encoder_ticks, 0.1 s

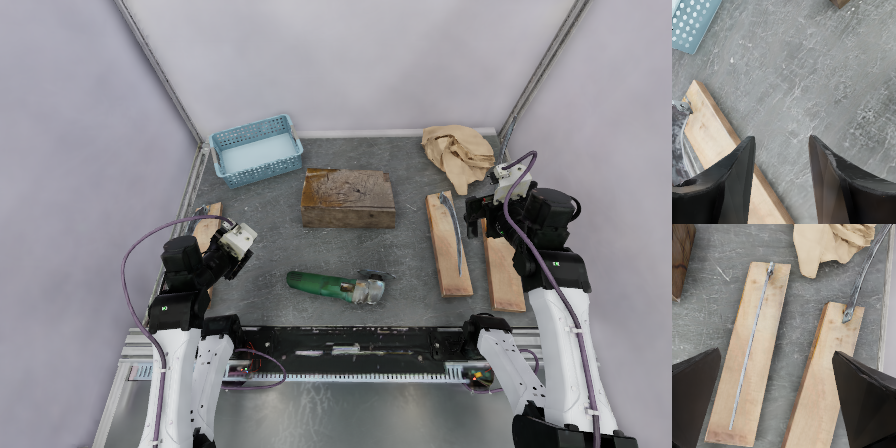R joints -6 43 50 -35 -8 -17, 262 -313 248, 88 7 -47, 17 -97 19, 86. L joints 6 25 32 -40 21 41, 206 284 172, 81 -29 -51, -52 -76 -40, 39. Camera -113 13 855, 49 3 -87, 1 -100 -3
1980,2541,2616,1648,1954,1856,86,2115,2331,2408,1594,2287,2520,39

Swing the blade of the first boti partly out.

1980,2541,2616,1648,1954,1856,86,2375,2315,2396,1561,2513,2565,39
